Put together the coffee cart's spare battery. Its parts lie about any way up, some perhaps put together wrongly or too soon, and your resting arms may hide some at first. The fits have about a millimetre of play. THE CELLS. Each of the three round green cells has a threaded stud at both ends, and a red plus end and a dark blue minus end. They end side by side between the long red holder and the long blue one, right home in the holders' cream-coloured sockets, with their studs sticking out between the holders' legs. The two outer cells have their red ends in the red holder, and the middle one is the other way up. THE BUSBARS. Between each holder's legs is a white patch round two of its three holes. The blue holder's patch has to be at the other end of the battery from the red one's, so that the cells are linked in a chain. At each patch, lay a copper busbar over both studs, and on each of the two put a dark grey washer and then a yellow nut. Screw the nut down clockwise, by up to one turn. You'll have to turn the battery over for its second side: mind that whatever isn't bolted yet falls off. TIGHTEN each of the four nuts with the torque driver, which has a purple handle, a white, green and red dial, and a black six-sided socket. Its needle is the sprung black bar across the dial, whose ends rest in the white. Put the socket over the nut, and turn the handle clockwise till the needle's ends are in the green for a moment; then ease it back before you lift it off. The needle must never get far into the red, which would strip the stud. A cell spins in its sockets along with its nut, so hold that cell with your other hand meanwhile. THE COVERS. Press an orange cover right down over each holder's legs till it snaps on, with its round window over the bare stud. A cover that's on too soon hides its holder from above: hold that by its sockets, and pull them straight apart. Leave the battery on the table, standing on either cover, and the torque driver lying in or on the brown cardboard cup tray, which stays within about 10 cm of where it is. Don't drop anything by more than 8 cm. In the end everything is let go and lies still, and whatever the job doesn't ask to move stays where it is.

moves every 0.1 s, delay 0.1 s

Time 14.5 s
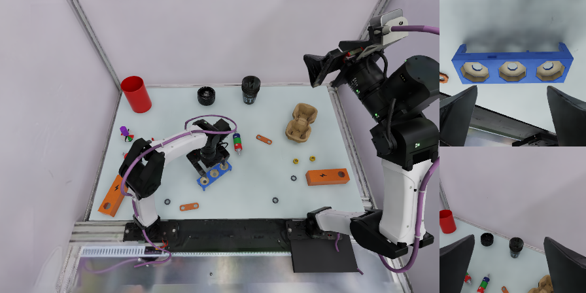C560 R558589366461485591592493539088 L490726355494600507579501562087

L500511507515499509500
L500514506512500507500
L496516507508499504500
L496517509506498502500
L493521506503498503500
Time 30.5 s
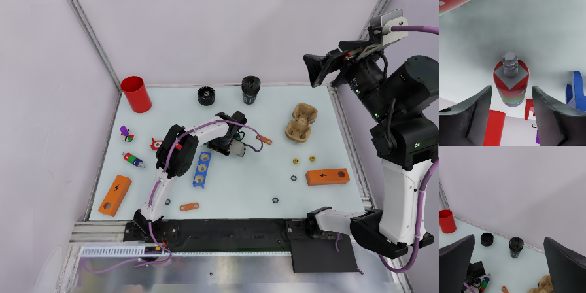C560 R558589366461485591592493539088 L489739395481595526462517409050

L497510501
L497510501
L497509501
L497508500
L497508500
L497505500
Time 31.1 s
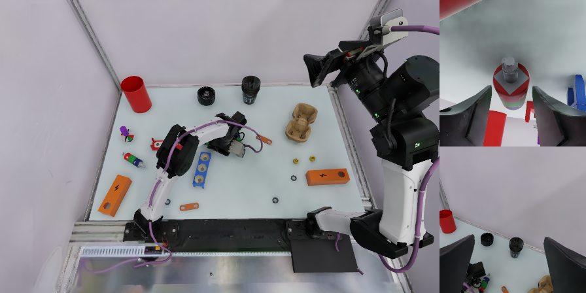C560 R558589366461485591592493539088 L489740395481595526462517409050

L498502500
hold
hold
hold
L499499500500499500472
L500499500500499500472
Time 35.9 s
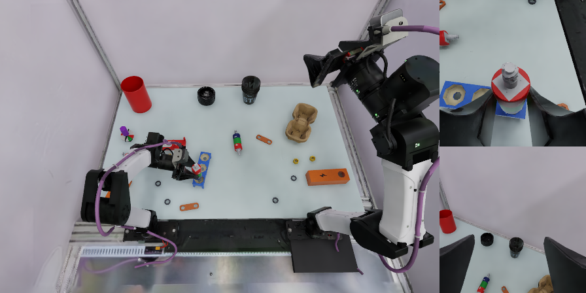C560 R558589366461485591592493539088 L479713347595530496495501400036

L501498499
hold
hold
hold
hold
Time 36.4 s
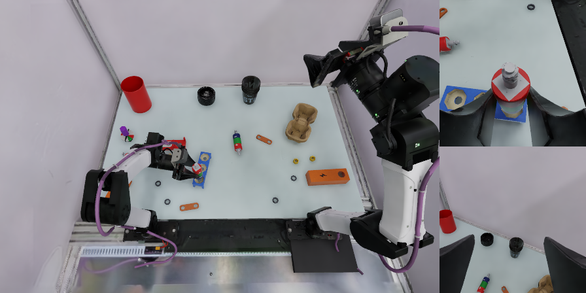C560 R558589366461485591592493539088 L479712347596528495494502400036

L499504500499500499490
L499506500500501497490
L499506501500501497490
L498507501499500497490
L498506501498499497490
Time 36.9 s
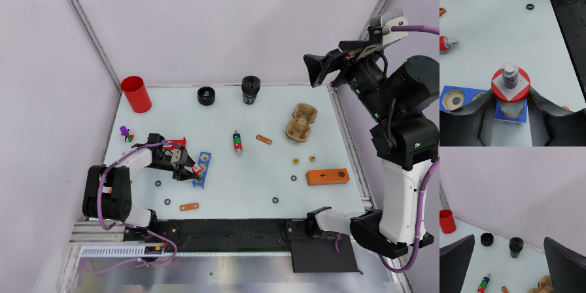C560 R558589366461485591592493539088 L479714347596526494493502400036

L497507501498499497490
L497507500497499498490
L498505500
L499502499
hold
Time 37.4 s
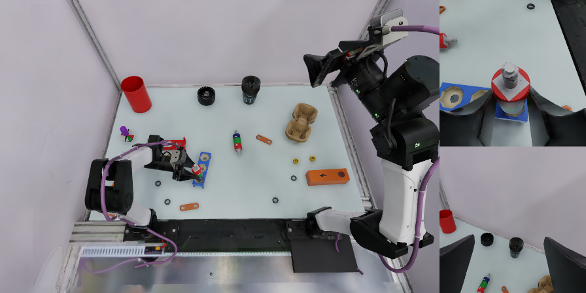C560 R558589366461485591592493539088 L479716348597524494494500400036

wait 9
L500502499
L500504499498500500490
L500506499497500500490
L500507500496500500490
L500505500
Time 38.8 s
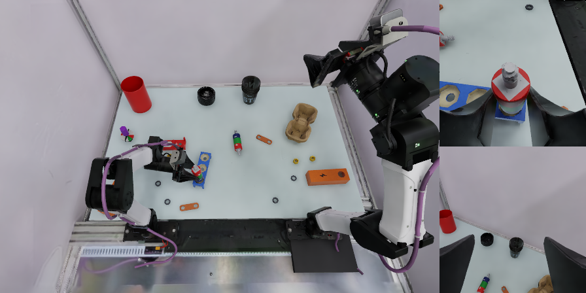C560 R558589366461485591592493539088 L479717347597522494494497400036

L500504501
L499504501
L499504501500500503490
L499504501500500503490
L499504501500500503490
L499504501501500503490
L499504501501500503490
L499504501501500503490
L499504500501501503490
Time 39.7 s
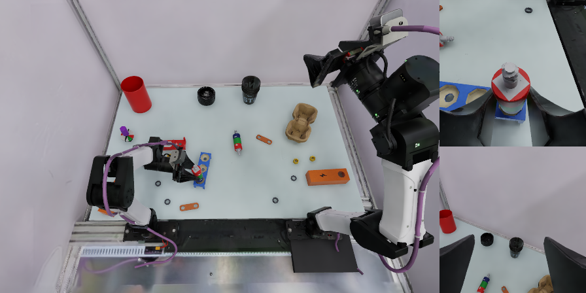C560 R558589366461485591592493539088 L479717347598521494495495400036

L499504500501501503490
L499503500
L499503500
L498503501
L498503501
L498503501
L499502500
L501497501
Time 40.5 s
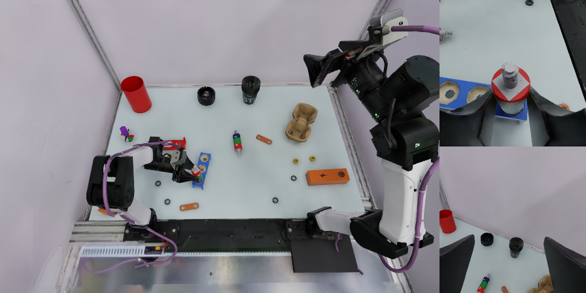C560 R558589366461485591592493539088 L478719347596526493494495400036

L503492501500500496490
L504491502500499495490
L504491502500499495490
L503491502500499495490
L503492501500499495490
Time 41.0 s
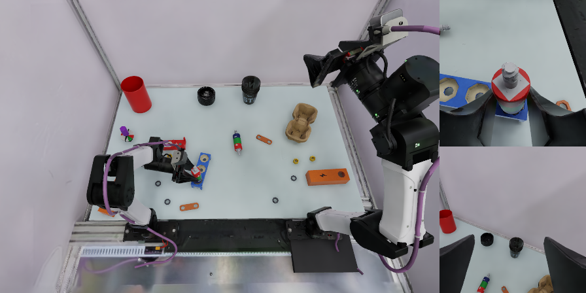C560 R558589366461485591592493539088 L477720347596527493494495400036

L503492501501500496490
L502494501501500497490
L501496500
L501497501
hold
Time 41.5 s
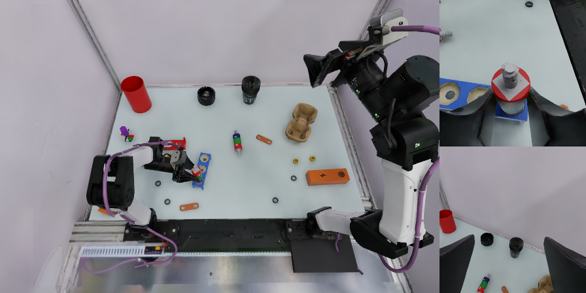C560 R558589366461485591592493539088 L478718347597524494495495400036

hold
hold
L500506501
L500510502502500500490
L500510502
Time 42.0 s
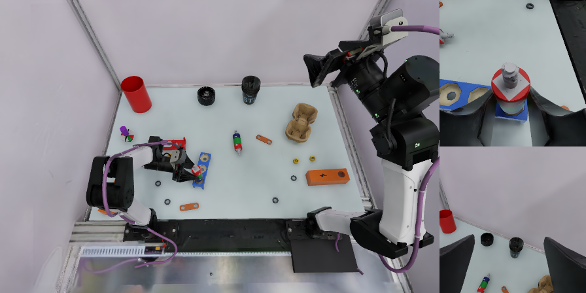C560 R558589366461485591592493539088 L478718348597523494495496400036

L500513500
L499516497
L499517496
L499517494496500501490
L499517493496500501490
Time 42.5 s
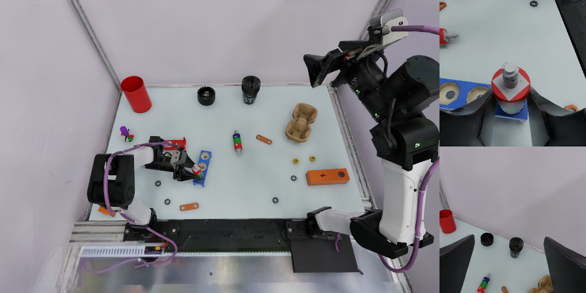C560 R558589366461485591592493539088 L479720349597523495495499400036

L499516492496500501490
L499514492496500501490
L499512493496500501490
L499510493496500501490
L498509493495500501490
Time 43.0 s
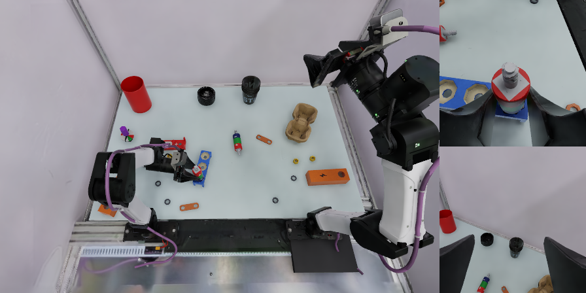C560 R558589366461485591592493539088 L479722349597523495495499400036

L499509493495500501490
L499509493495500501490
L499508493496500501490
L499505495
L499503497
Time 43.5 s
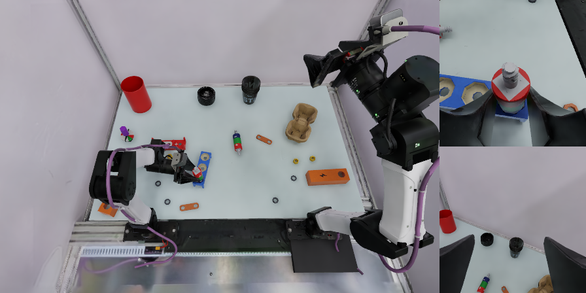C560 R558589366461485591592493539088 L479723348597522494495497400036

L499503497
L499503498
L499503498
L499503498
L499503499
L498503499
L498503499
L499503499
L499503499
L499503499
L498503499
L499503499
L499503499
L499503499
L499501500500500502514
L499500500500500502511
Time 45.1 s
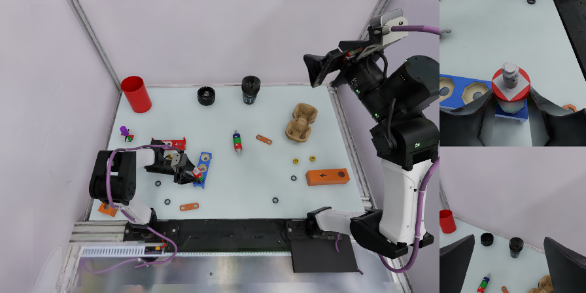C560 R558589366461485591592493539088 L479723348597521494495496400036

L499500500500500502509
L501493503
L503490505503500496500
L504488505503500495500
L504488505503500495500
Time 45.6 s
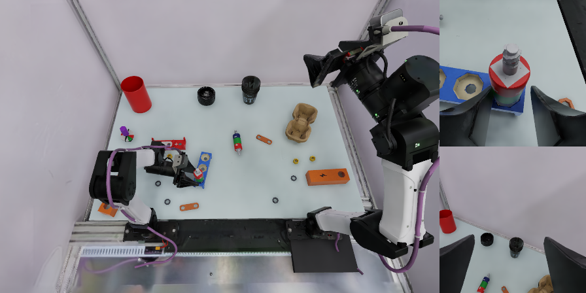C560 R558589366461485591592493539088 L478726346596527493495493400047

L503488505503500495500
L503489505503500495500
L503491505502500496500
L503493505502501497500
L502495505502501498500
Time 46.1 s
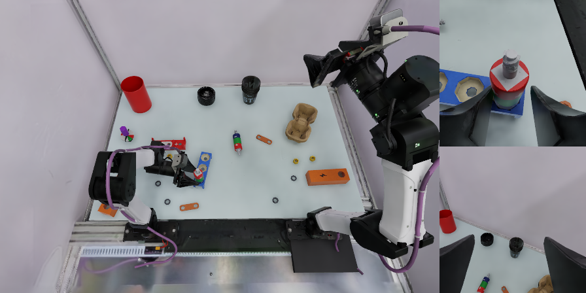C560 R558589366461485591592493539088 L478724346597525494495493400046

L501497504
hold
L499503499
L499503499
L499503499
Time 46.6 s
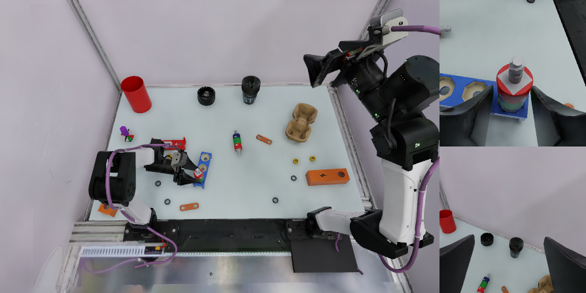C560 R558589366461485591592493539088 L478723347597523494495495400046

L500503500
L500501500
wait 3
L499496499
L499492498498500501500
L499487496497500501500
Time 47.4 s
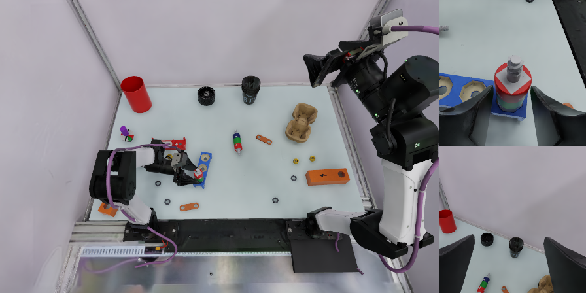C560 R558589366461485591592493539088 L478723347597523493494494400046

L500482494496500501500
L499476494
L499473495
L494478494493498505500
L490485491487497510500
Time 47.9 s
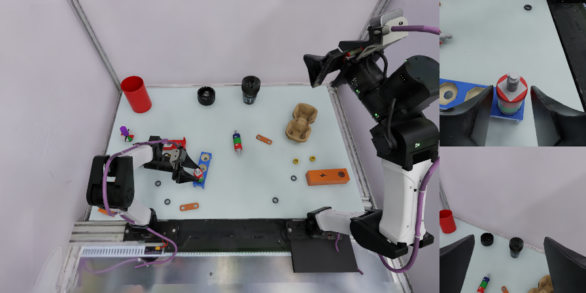C560 R558589366461485591592493539088 L478717347597523493494494400046

L476498496475490518500
L463509503466484526500
L452516510460477530500
L447520511456473532500
L445522510455469531500
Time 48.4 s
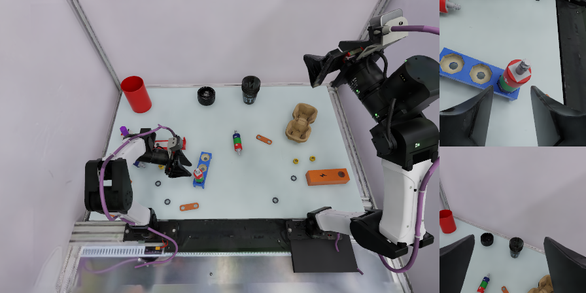C560 R558589366461485591592493539088 L469713351592539500512470405046

L444521510455466530500
L444520510457463529500
L445519510458461528500
L445519510459459527504
L445518511461457527500
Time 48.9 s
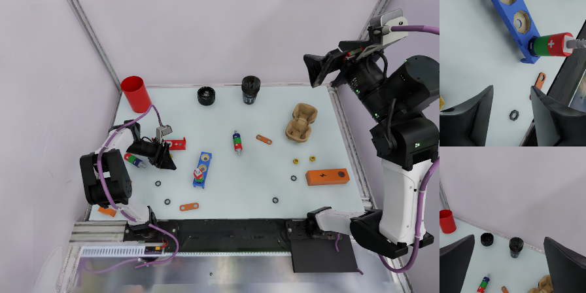C560 R558589366461485591592493539088 L450719358574566508558443442047

L444518511463454526500
L444517511465453526500
L444516511467451526500
L443516513469450526500
L443516512472448526500
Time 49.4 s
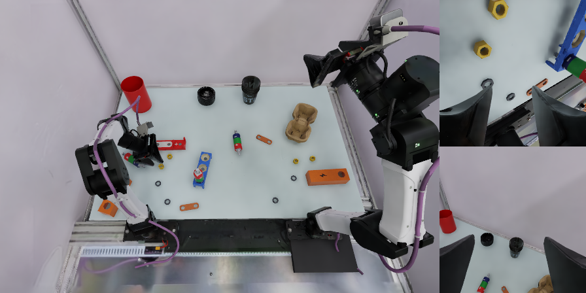C560 R558589366461485591592493539088 L432724364550586509587450503049

L442516511474447526500
L442515511477446526500
L442514513479447527500
L446513512483452525500
L450512511486457523500
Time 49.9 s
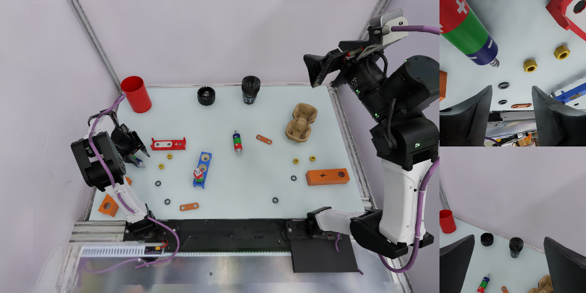C560 R558589366461485591592493539088 L416728369526597504578477558049

L460509508489468518500
L467507506492476515500
L477505502495485511500
L484503497496490509500
L486502496497493507500
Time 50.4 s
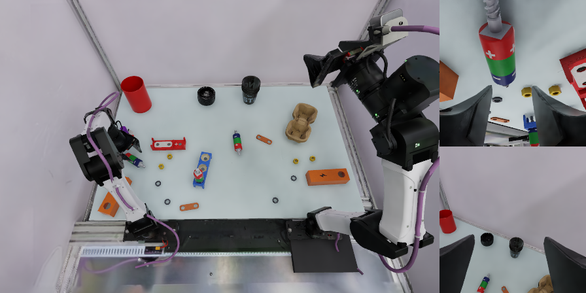C560 R558589366461485591592493539088 L405731374510600499555495583049

L487502496497495506500
L487502496497496506500
L488502496497496506500
L489502496497497506500
L492501498498498504500
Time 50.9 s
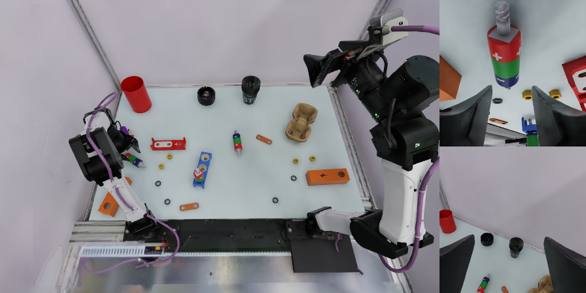C560 R558589366461485591592493539088 L403731373507600498552498585049

L495501499
L498500500
hold
hold
hold
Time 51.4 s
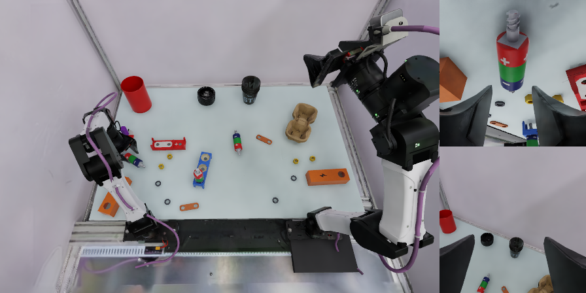C560 R558589366461485591592493539088 L401731373504600496551501586049

hold
L500508503501502500500
L498515506502503501500
L497520508503504501500
L497521508504504501500
L499519503502504501500
L501517498501504500500
L503516495499504499500
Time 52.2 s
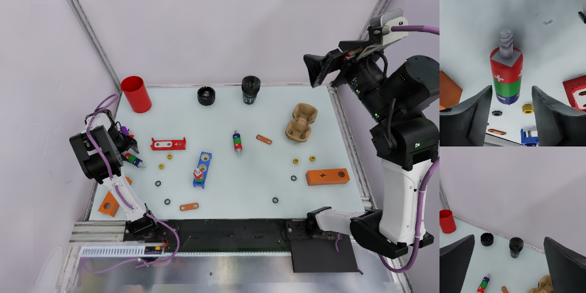C560 R558589366461485591592493539088 L400736375503600499551500586049

L503516494499504499500
L504516493498503499500
L504516492498503499500
L504513493499503499500
L503510495499503499500
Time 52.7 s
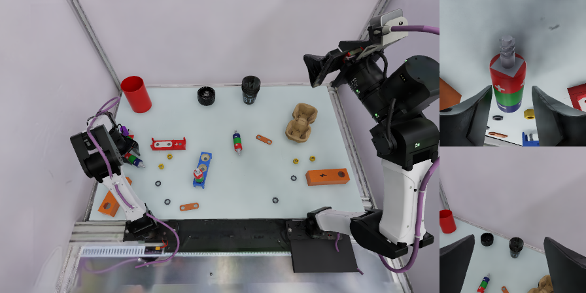C560 R558589366461485591592493539088 L401739374503600497552501586049

L502507496500503499500
L502507496500503499500
L502506496500503499500
L502506496500503499500
L502505496
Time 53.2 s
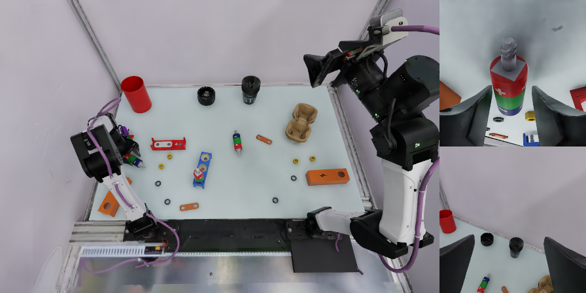C560 R558589366461485591592493539088 L401740374503600497552501586049

L502503498
hold
hold
hold
L500500499500500500473
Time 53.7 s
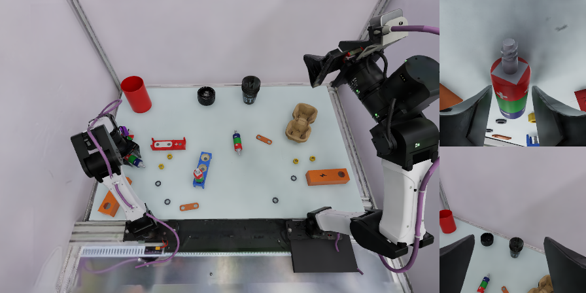C560 R558589366461485591592493539088 L401741373503600497554501584049

L500500499500500500473
L500500500500500500480
L500500500500500500488
L500500500500500500488
L500500500500500500488
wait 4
L501495498499500500490
L502490496498500499490
L502485495
L503480495
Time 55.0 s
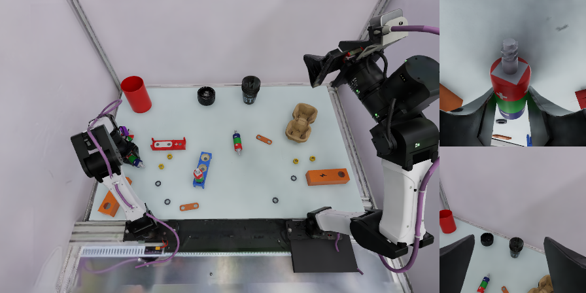C560 R558589366461485591592493539088 L401741373504600496554501584036

L502473497
L500468501
L502464517510504499490
L507462530519508498490
L524456540531517494490
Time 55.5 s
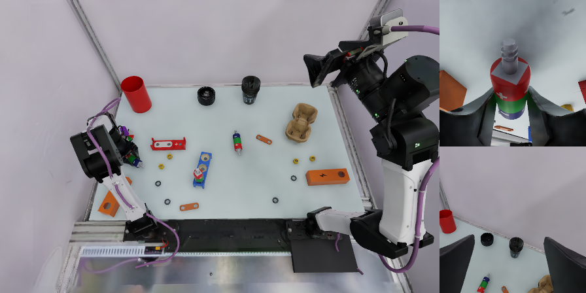C560 R558589366461485591592493539088 L402738371506600494555502583036

L539451548541524492490
L555449547548532490490
L568450543551537489490
L572452539552540489490
L572452537552541490490
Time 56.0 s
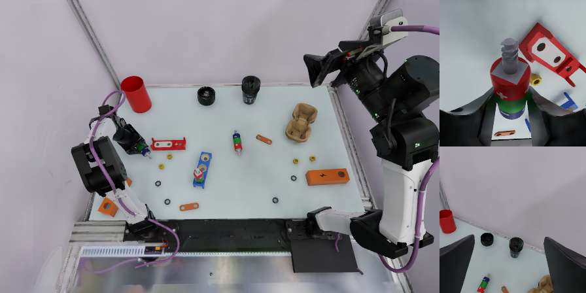C560 R558589366461485591592493539088 L416725382520593532573464558036

L572450533553543491490
L573446528555544492490
L573444519556544492490
L572442512557544493490
L571440507558545493490
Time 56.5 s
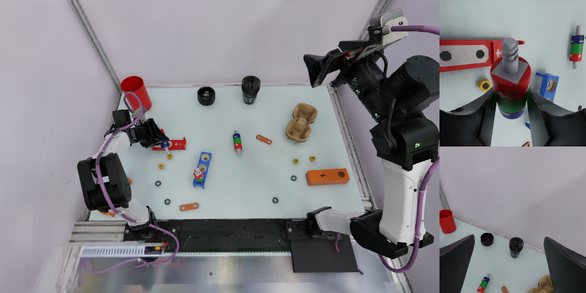C560 R558589366461485591592493539088 L441716387550565557581441495036

L571438503560546494490
L569445495561546495490
L567453486562546495490
L564462477561545495490
L561467472560545494490
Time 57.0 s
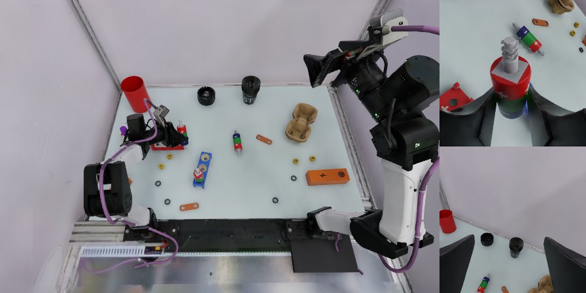C560 R558589366461485591592493539088 L465706385581528551558459430036

L555478472552540495490
L549488471545535495490
L534500478532525496490
L522511485523517497490
L511518492513510498490
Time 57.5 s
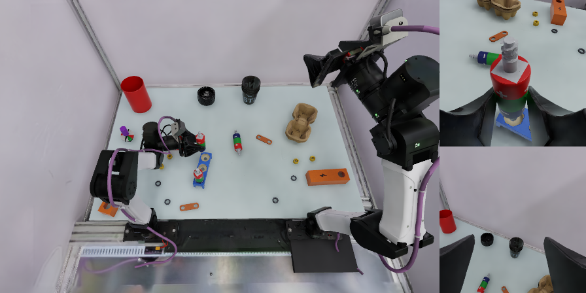C560 R558589366461485591592493539088 L482707376597507522523493403036

L507522493506506499490
L507511494505505499490
L506500496506505499490
L507492497508505499490
L506490498507505499490
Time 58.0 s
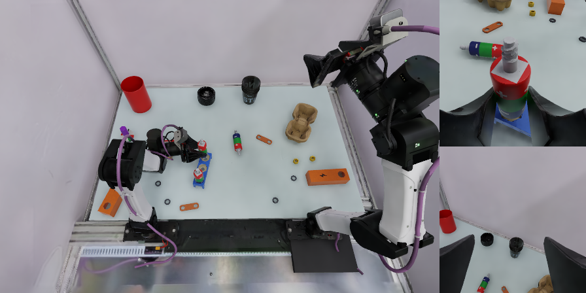C560 R558589366461485591592493539088 L483716374598507519520494402036

L506491498506504499490
L506491497506504499490
L506491498505504499490
L504493499504503499490
L502494501503501499490
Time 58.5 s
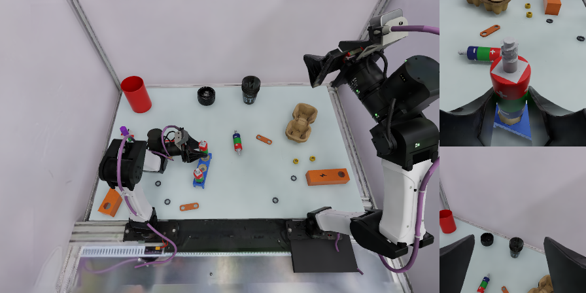C560 R558589366461485591592493539088 L484715373598506516516497401036

L501495503
L500497503
L500498502
hold
hold
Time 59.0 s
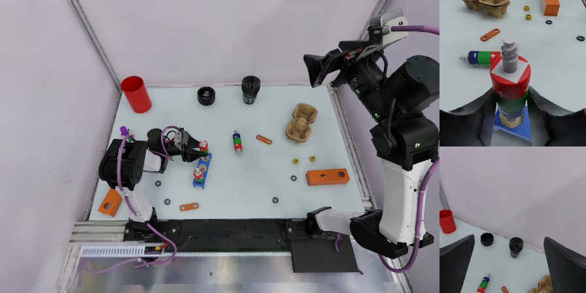C560 R558589366461485591592493539088 L485714373599505515515501401036

hold
L500503502
L500506502
L500509502498500500490
L500513501
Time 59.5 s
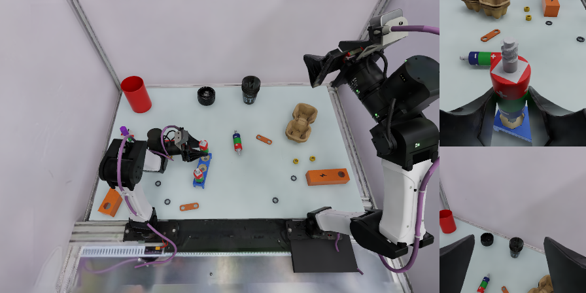C560 R558589366461485591592493539088 L485714373599504515515501401036

L499513501497500501490
L499510500
L499506500
L499506500
L499506499
L499506499
L499506499
L499506499
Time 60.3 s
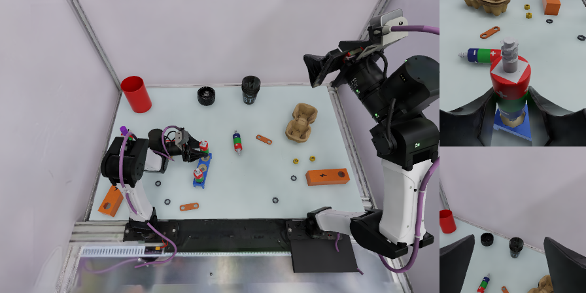C560 R558589366461485591592493539088 L485716374599505515515499401036

L499505499
L499504500
L500502500
hold
hold
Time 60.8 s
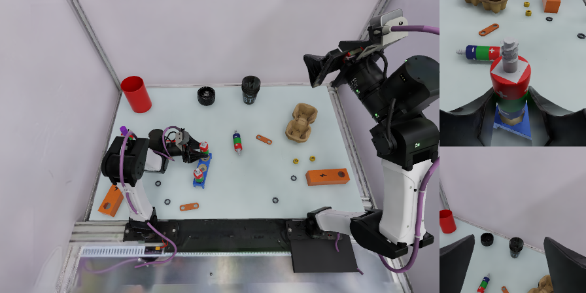C560 R558589366461485591592493539088 L485717374599506515515498401036

hold
L499501500
L499502500
L499502500
hold
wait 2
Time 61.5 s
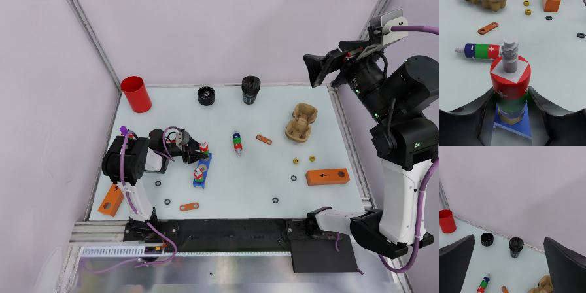C560 R558589366461485591592493539088 L485718374599506515515497401036

hold
L500499500
L499499501
hold
hold
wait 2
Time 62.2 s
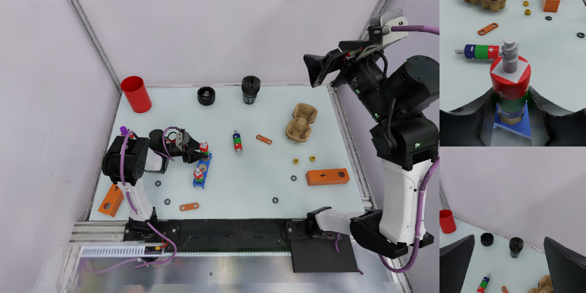C560 R558589366461485591592493539088 L485718374599506515515498401036

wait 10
L500503500499500500490
L500506500497500500490
L500506500
L500504499
hold
hold
hold
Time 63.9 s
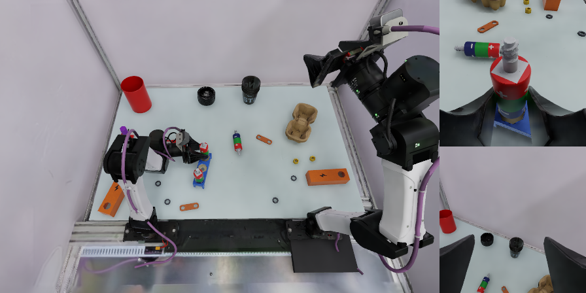C560 R558589366461485591592493539088 L485719374599506515515497401036

L500503500500500500490
L500506500501500500490
L500509500
L500510500
L500507499
L500507499
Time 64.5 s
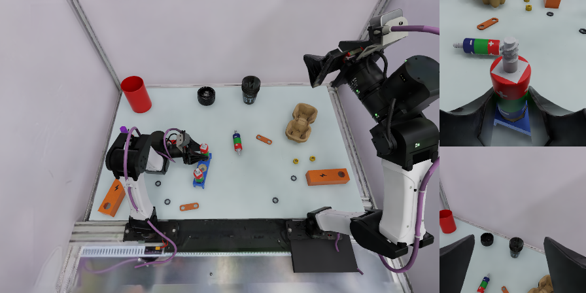C560 R558589366461485591592493539088 L485722374599506515515496401036

L500507499500500500490
L500509498
L500508498498499500490
L500505499
L500503499
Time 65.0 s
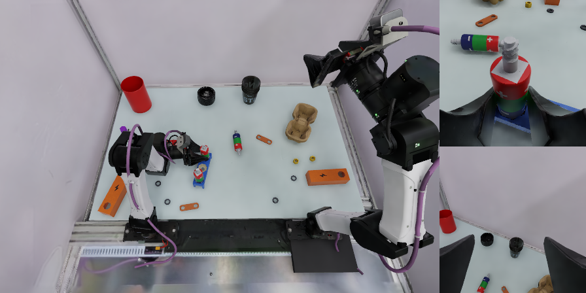C560 R558589366461485591592493539088 L485725374599506514514497401036

L500502499
L500502499
L500502498
L500502498
L499502498
L499502498
